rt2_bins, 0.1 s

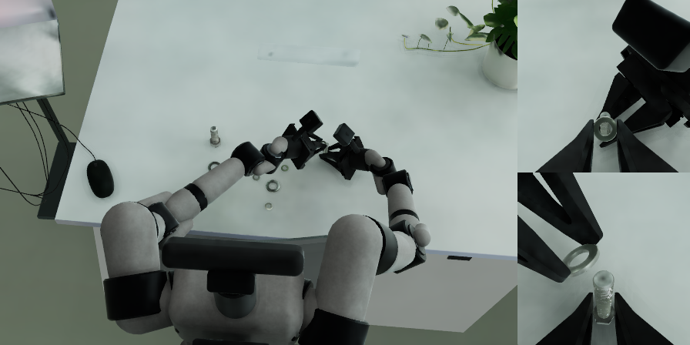R 555 -174 12, 39 80 -46, 90 -44 0, 17. L 544 -156 74, 45 -76 -47, -86 -51 0, 19. Camera -279 -49 1297, 51 3 -86, 6 -100 0

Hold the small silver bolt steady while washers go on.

0 128 128 128 128 128 128 255 129 128 128 128 128 128 214
